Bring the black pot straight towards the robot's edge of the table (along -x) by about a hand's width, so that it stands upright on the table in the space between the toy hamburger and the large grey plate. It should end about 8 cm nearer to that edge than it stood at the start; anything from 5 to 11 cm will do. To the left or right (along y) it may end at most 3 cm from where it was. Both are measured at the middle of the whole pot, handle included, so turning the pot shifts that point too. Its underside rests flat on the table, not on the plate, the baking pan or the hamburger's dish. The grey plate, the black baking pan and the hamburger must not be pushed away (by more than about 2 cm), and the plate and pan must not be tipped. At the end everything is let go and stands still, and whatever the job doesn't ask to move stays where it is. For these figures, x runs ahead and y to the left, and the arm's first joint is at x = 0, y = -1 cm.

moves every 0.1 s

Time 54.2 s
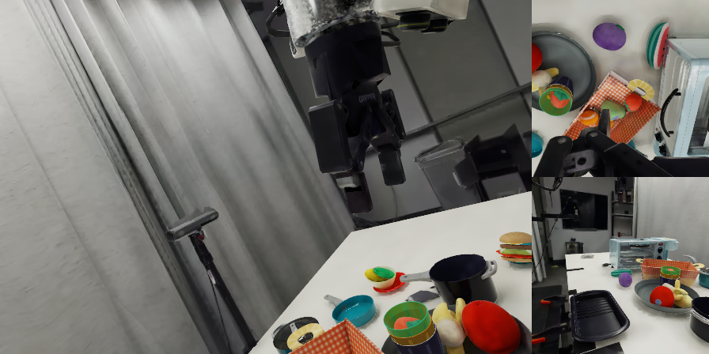C503 R521524336484599505434493426089e637452274

R505503509500500500460
R509506518500500499460
R517511533499499499460
R522515545499498498468
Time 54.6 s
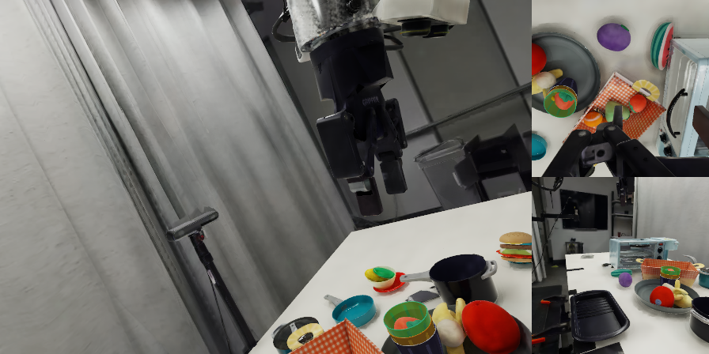C503 R523525340485599504433493426063e637452275

R528519557499497498477
R530522563500497498487
R533526568500496498495
R534528571500496497500
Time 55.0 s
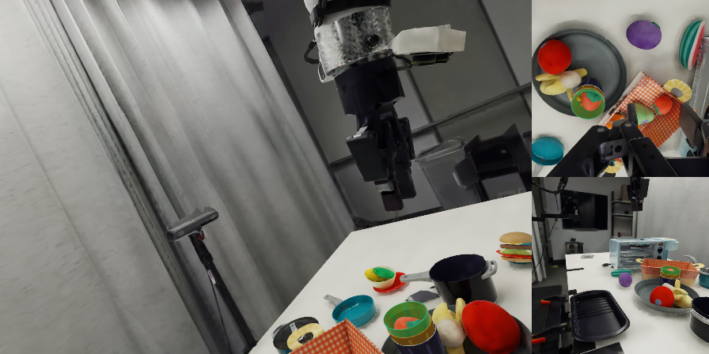C503 R532531355486599502433493426045e635452279

R536531575500496497500
R536532578500496496500
R535533581500496496500
R534534584500495496500
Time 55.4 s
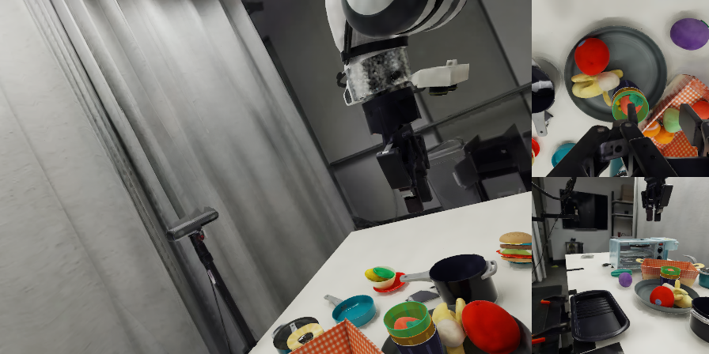C503 R546542378489599500435493425045e629453288

R534537585500495496500
R533540585500495496500
R531543583499495496500
R529545581499496497500
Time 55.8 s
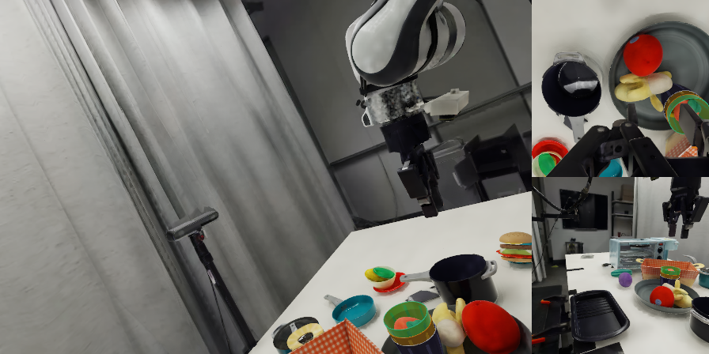C503 R558555401494600499437496423045e621456301

R526546578499496498500
R524548575498496498500
R522548569498496498500
R519548566499496499500
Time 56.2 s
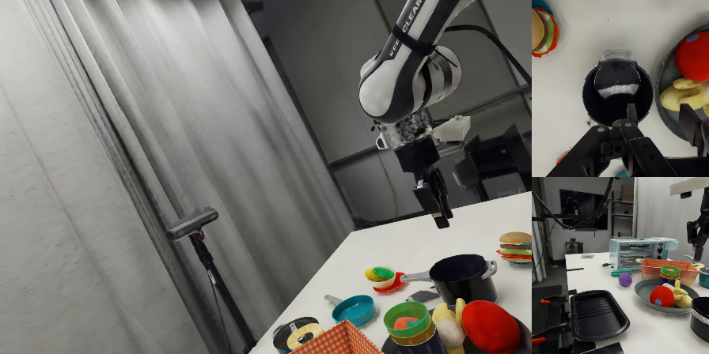C503 R568570419498600497438496421045e614464316

R516546559499497500500
R513544554
R510537545
R507530538
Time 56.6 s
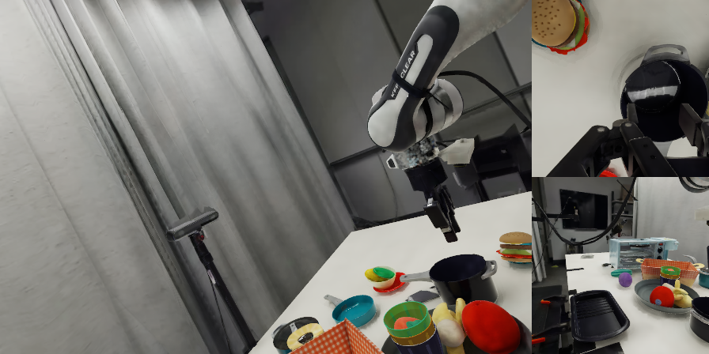C503 R574583432499600496439496421045e610473328

R502518527
R498507519
R496499512501498502500
R495496509501498502500
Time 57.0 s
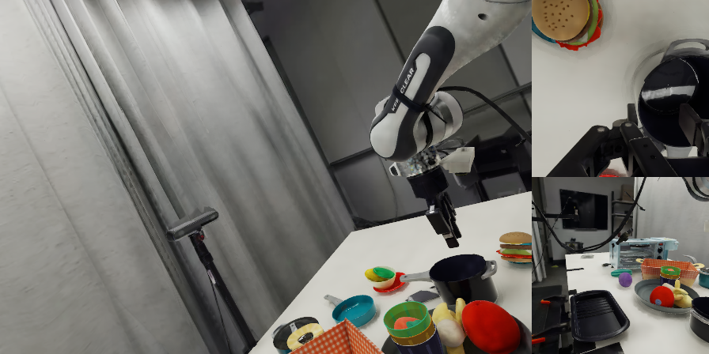C503 R575587436499600496439496421045e609477332

R496496507
R497497506
R498498505
R499500503
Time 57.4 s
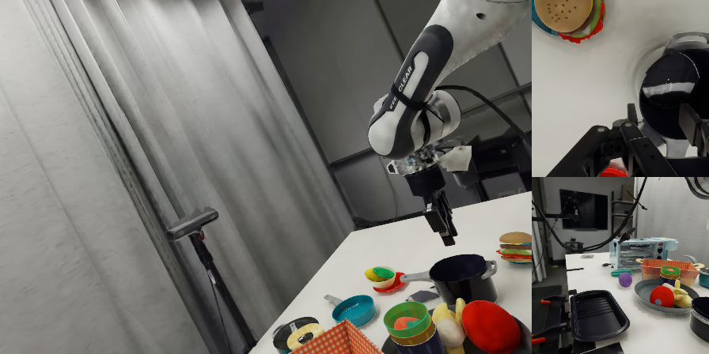C503 R574586438498600497440496420045e609478332

hold
hold
hold
hold
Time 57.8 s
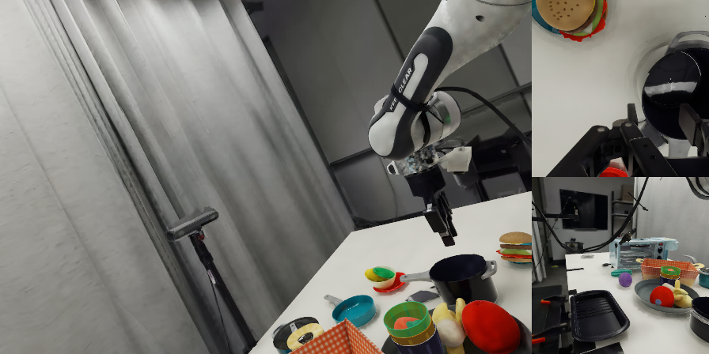C503 R574587438498600497440496420045e609478333

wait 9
R501508502
R502517504
R502526504
R501531505
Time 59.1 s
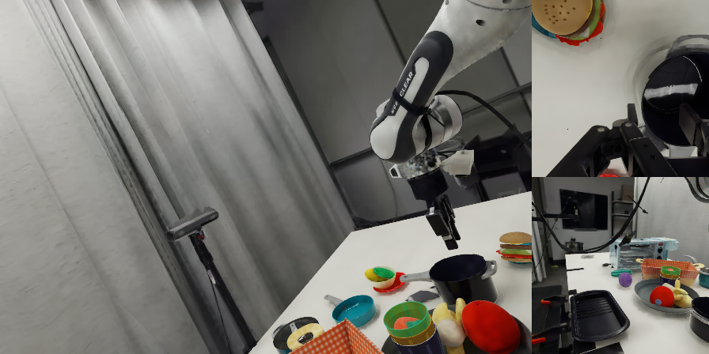C503 R575590437498600495440495420045e608479334

R500531507
R499527508
R498519508
R498515508503500501500
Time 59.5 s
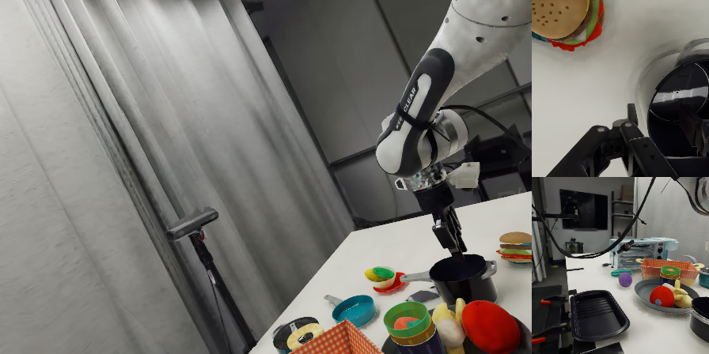C503 R575597437498600494440494420045e608482336

R498512508503500501500
R498512508503499501500
R498513508503499501500
R498514507
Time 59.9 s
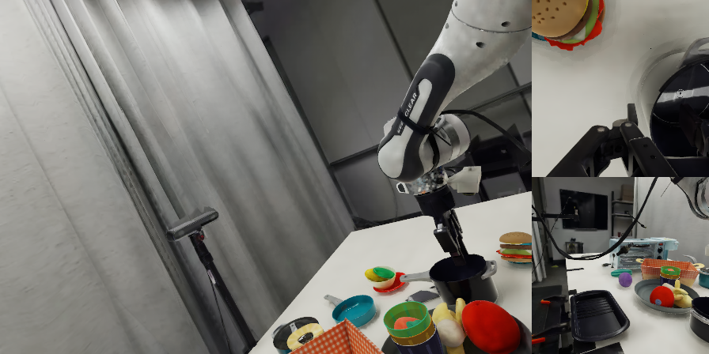C503 R575600438498600494440494420045e607483337

R499514507
R499511507
R499508507
R499506506
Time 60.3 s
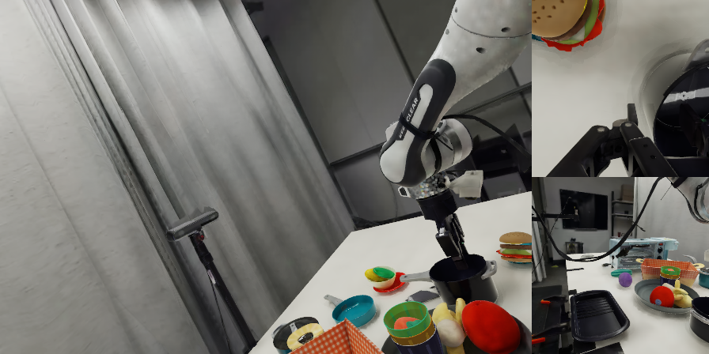C503 R575602438498600494440494420045e607484338

R498504506
R498504506
R499504505
R500503503
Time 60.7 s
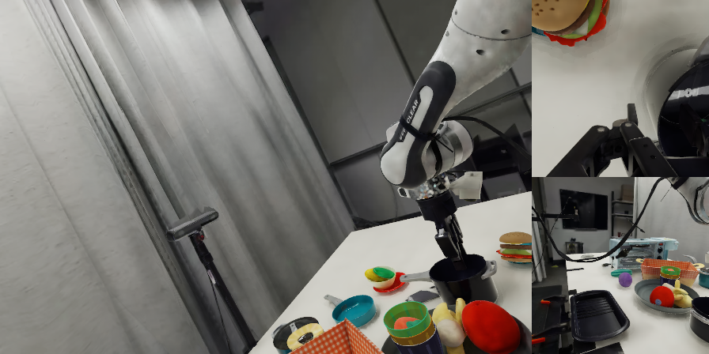C503 R575603439497600496440495420045e607485338

R500502501
hold
hold
hold
hold
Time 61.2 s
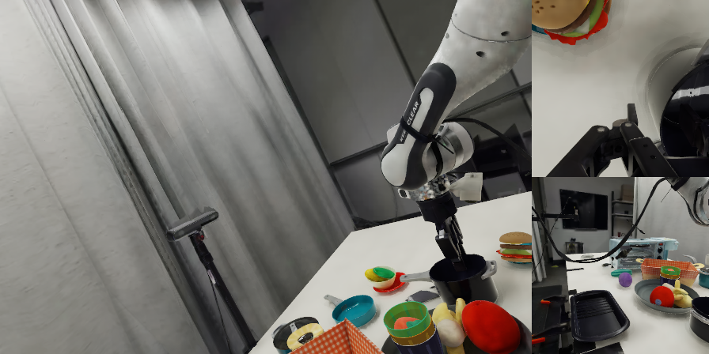C503 R575603440497600497441496420045e607485338

R500500499500500500460
R500501499500500500460
R500500499500500500460
R500500499500500499468
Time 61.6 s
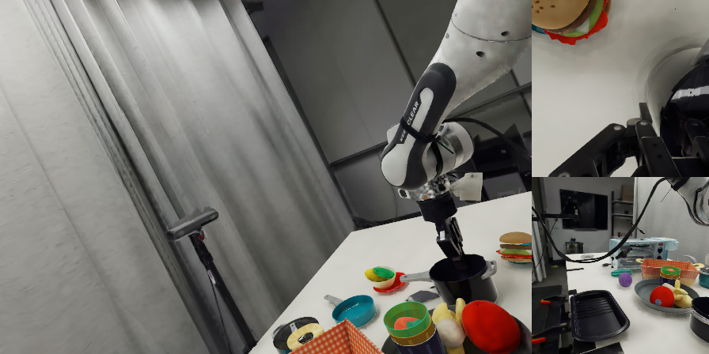C503 R575603440497600497441496420019e607485338

R500499499500500499477
R500498499500500499486
R502493498500500499495
R504488496
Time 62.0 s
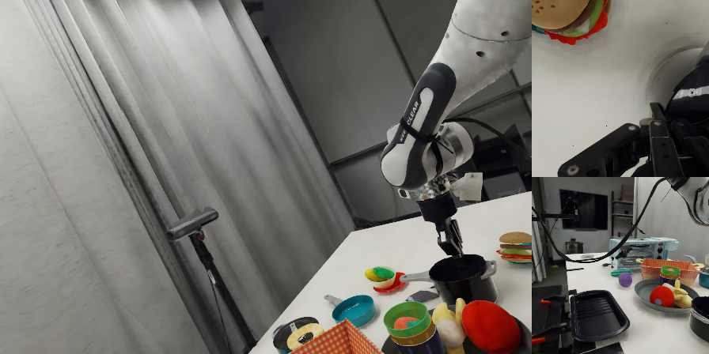C503 R575603440497600497441496420004e607485338

R512484489
R520481482
R529483473
R534487469
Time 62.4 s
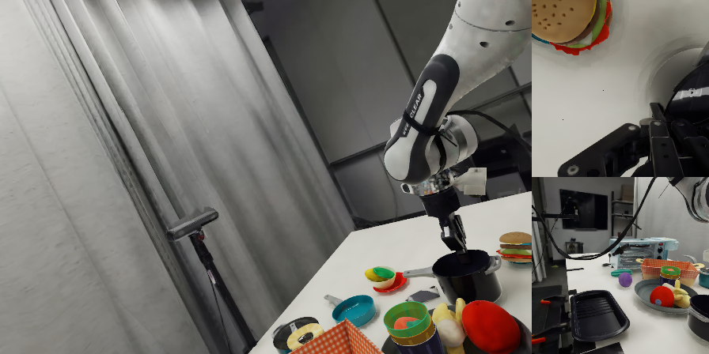C503 R578601437497600497440496420004e608482336

R531490470
R527495472
R523498475
R520499478
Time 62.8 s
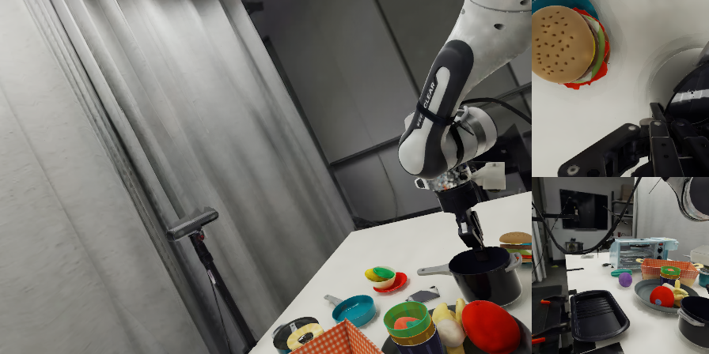C503 R584601432497600496440495420004e611477333

R518499481
R516498484
R513499487
R512500489
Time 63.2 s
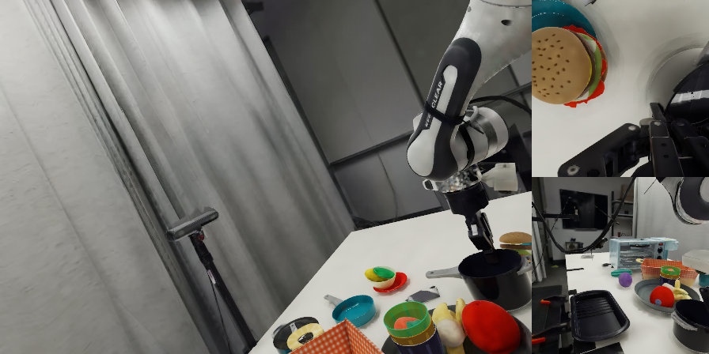C503 R587603429497600496440495420004e612476332

R510501490
R510501491
R509500491
R509500491
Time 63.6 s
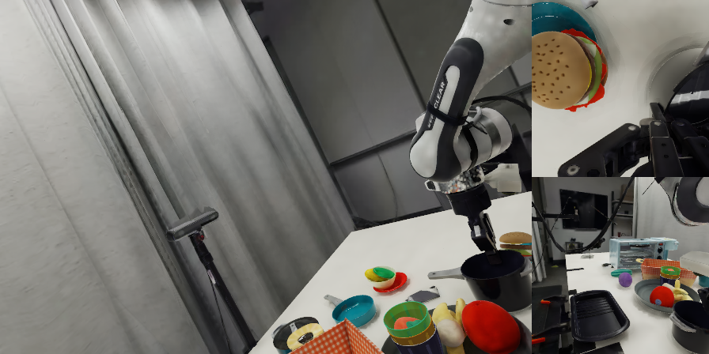C503 R588603429497600497440496420004e612475332

R508500491
R508500491
R508500492
R508500492
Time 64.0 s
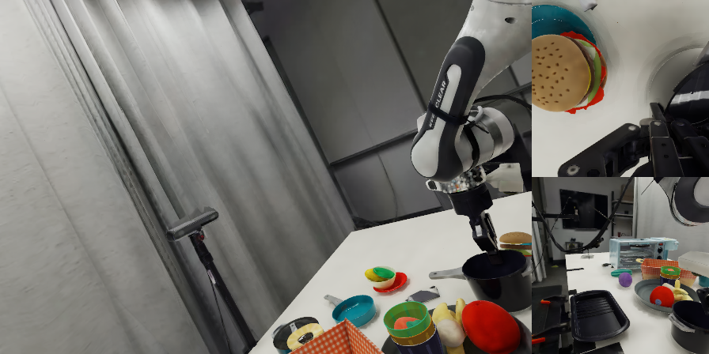C503 R588603428497600497440496420004e612475331

R507500493
R506500495
R504500497
R502500499
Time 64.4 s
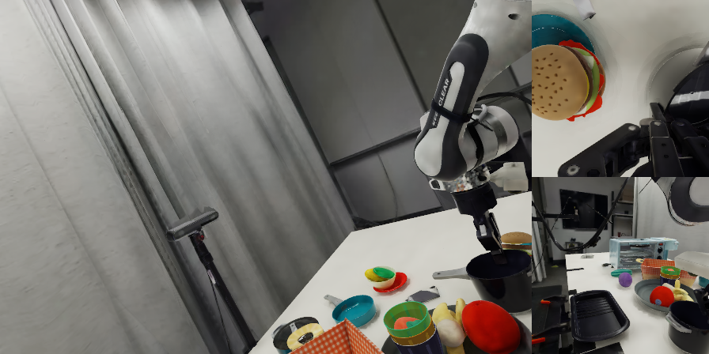C503 R589603426497600497440496420004e613474331

hold
hold
hold
hold
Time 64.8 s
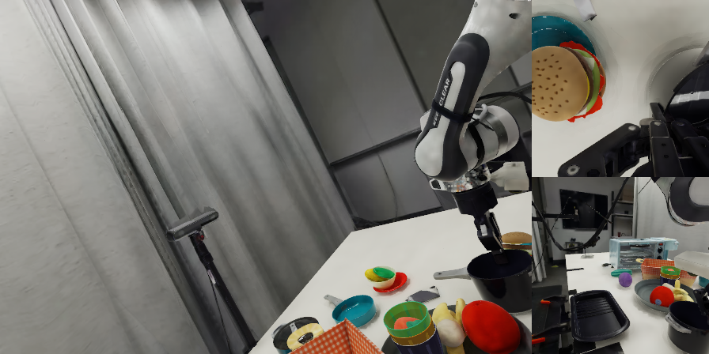C503 R590603426498600497441496420004e613474330

R500500501500500500540
R500499501500500500540
R499497501500501500538
R498495502500501500529
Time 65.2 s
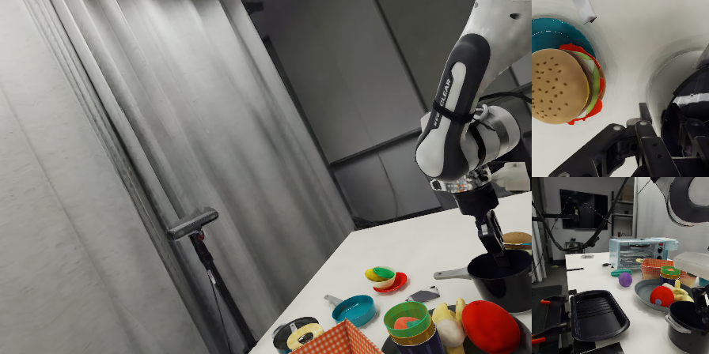C503 R590604426498600496441496419028e613474330

R498484502500501500521
R498474502500501501512
R498457502
R497444500
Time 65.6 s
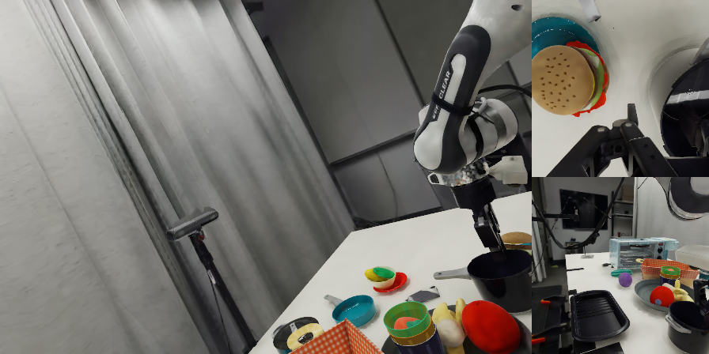C503 R590598427498600497441497419045e614472328

R497443499
R497447499
R497465499
R496480499
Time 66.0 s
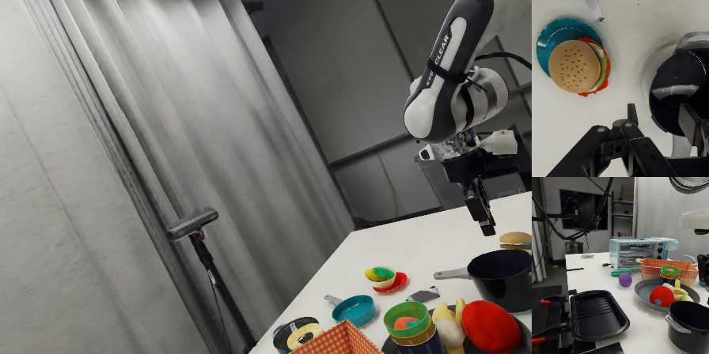C503 R591585426497600498442496419045e617467323

R496492500
R496497500498502499500
R496497501
R496497501
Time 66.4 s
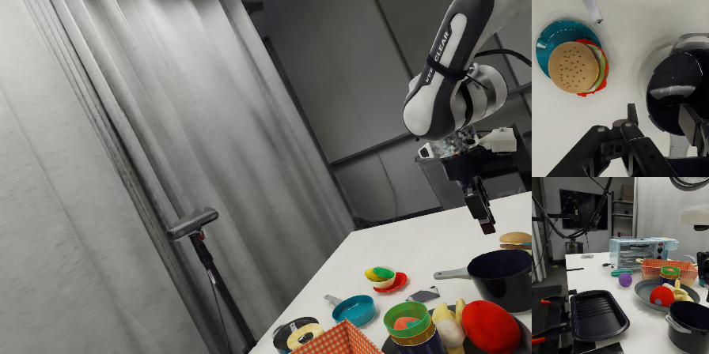C503 R590584426497600497442496419045e617467323

R496497503
R497497504
R498499504
R500501503
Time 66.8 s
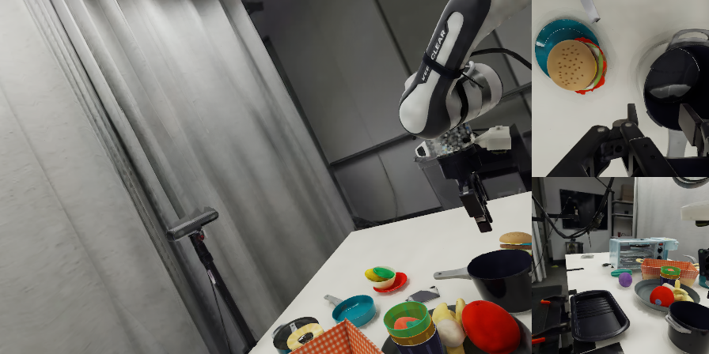C503 R589583426497600496440495420045e617467323

R500503502
R500502501
hold
hold
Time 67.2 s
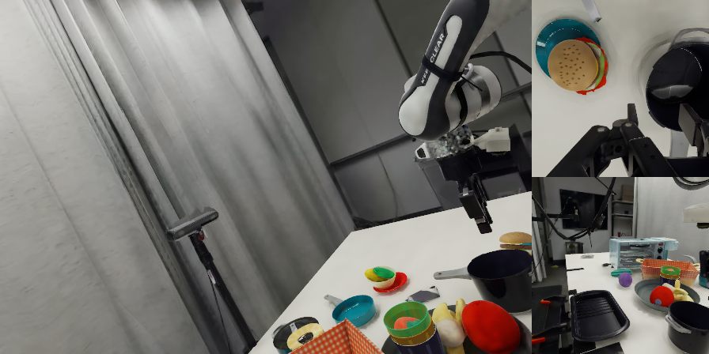C503 R590583427498600496440495420045e616467323

hold
hold
hold
hold
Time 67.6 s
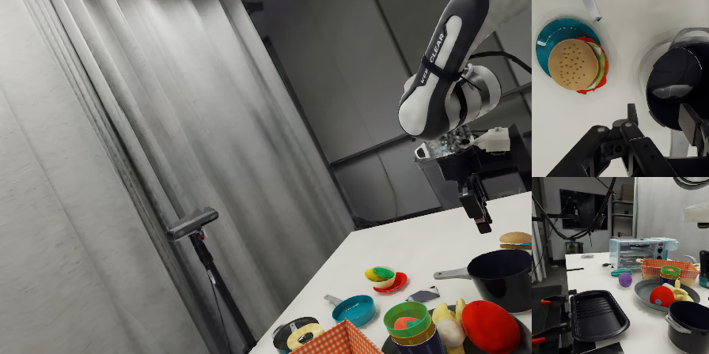C503 R589583427498600496440496420045e616467323

hold
hold
hold
hold
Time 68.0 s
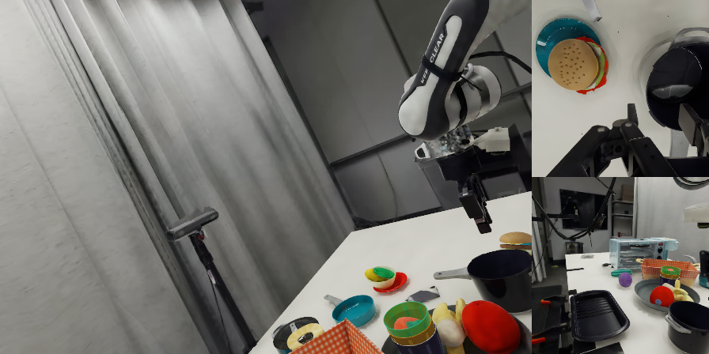C503 R589583427498600496440496420045e616467323

hold
hold
hold
hold
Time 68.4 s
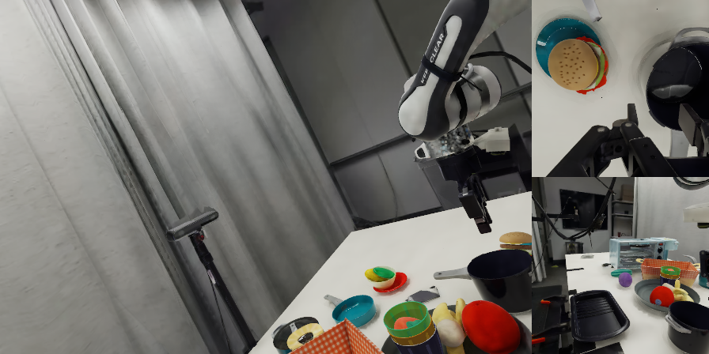C503 R589583427498600496440496420045e616467323

done
